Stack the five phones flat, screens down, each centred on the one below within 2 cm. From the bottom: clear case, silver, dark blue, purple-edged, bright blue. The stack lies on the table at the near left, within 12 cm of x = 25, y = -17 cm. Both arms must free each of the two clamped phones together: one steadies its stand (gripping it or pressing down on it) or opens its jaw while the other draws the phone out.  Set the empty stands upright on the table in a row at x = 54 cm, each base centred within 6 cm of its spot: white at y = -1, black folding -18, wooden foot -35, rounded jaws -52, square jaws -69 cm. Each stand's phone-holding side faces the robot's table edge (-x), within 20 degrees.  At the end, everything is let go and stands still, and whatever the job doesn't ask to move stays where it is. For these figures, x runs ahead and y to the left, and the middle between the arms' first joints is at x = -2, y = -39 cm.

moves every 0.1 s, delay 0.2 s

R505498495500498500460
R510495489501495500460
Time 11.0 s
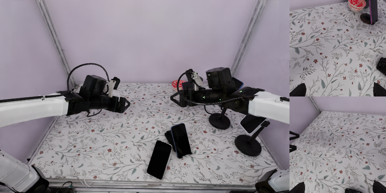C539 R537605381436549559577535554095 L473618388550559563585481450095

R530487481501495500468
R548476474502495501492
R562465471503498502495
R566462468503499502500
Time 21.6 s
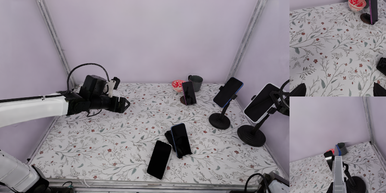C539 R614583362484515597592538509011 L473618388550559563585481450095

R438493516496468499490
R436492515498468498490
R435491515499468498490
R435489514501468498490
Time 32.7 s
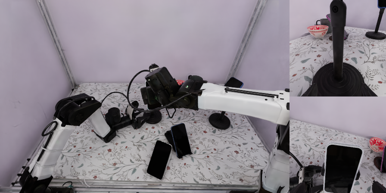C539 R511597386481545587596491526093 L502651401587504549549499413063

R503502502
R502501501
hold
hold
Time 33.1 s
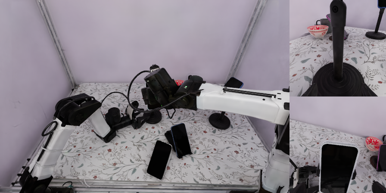C539 R512598387485545588597489522093 L502651401587504549549499413063

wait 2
R500500502503501501500 L506501503500501500500
R501500505506502501500 L512500505500502500500
R499502509512503505500 L518498511500503500500
R497507511516504508500 L521497514500504500500
R493509515519503511500 L522499515500503501500
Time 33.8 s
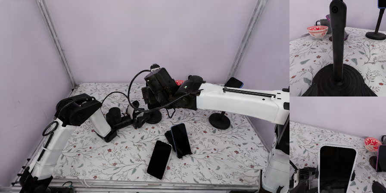C539 R512598388486543589597490520093 L503651402588503548548499412063

R488501519520502515500 L522504513499502502500
R487496531517501514500 L521507509498502502500
R490498540512502510500 L519508507498502502500
R495499537508501505500 L512507505
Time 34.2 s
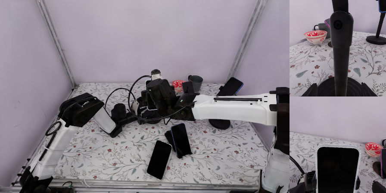C539 R511603392486529595599495516093 L510649407589501546546500411063

R494496528505500504500 L505505504
R491490513504497504500 L501503503
R491488504503496503500 L501502502
R492492501503496502500 L501501502
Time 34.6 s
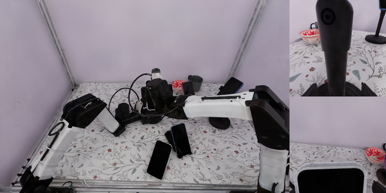C539 R511605403490523597599498511093 L514650408590503544544500410063

R492495500502496501500 L501501503
R492496500502496501500 L501501502
R492496499501496501500 L500500502
R493497499501496501500
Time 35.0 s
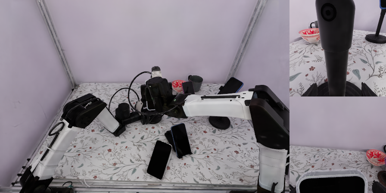C539 R511604404490522597599499511093 L514651408590503544544499410063

R495499499501497501500
R496499499
R498500499
R500502499
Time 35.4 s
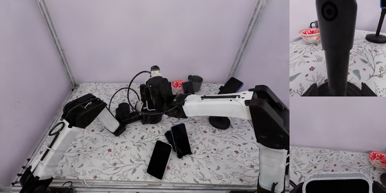C539 R509602404487520597599500513093 L514651408590504544544499410063

R500503499
R501503499
R501503499
R501503499
R501503499
R501503499
R501503499
R501503500499500499467 L500500500500500500460
R501503500499500499467 L500500500500500500460
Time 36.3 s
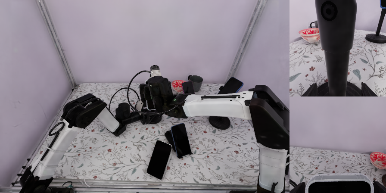C539 R509602404486520597599500514093 L514651408590504544544499410063

R501503500499500499479 L500500500500500500460
R500503499499500499485 L500500500500500500476
R500503499499500499485 L501500499500500500483
R500503499499500499485 L501500499499500500484
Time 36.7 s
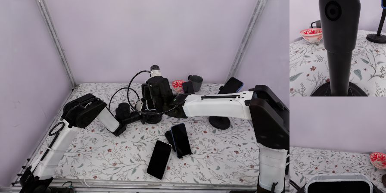C539 R509602404486520597599500514076 L514651409589504545545500411017

R501503500 L501500499499500500484
R501503500
R501503500
R500503499
R500503499
R500503499 L500504499499500501490
R501502500 L499508498498500502490
R501503500 L498515497496500503490
R501503500 L498523496494500505490
R501502500 L495540493490500508490
R500502500 L492556489485500512490
R501502497500508496490 L492556489485500511490
R502502493500515492490 L492555489485500511490
R504501492501523488490 L492554490486500511490
R506501490502528485490 L492555490486499511490
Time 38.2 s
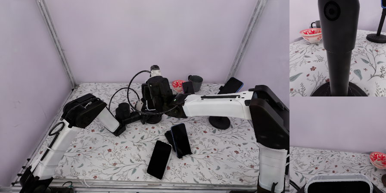C539 R509602404487520597599500513076 L514651408589504544545500410017

R512500490502531484490 L492555492486498512490
R519498490502532483490 L491555494487497512490
R527498493502525486490 L490556496487495513490
R535496495502519488490 L488556498488494513490
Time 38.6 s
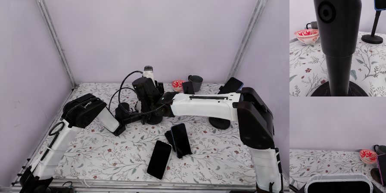C539 R506602402507520598600492494076 L515650406592503540540498408017

R537493496502513490490 L487555500488493513490
R534489496502510491490 L485554502487492512490
R531484493502508492490 L488540504489493509490
R530479489502508491490 L490527506492494506490
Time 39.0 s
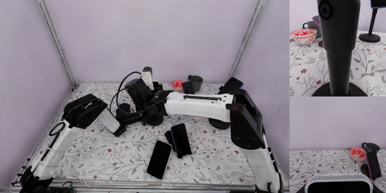C539 R509602401519520596598489483076 L516651405592503539539500408017

R529475485502508491490 L490515508495495504490
R527470481502509491490 L491504511498495501490
R526470482502509491490 L490504512497495501490
R527470485503509491490 L489506513496495502490
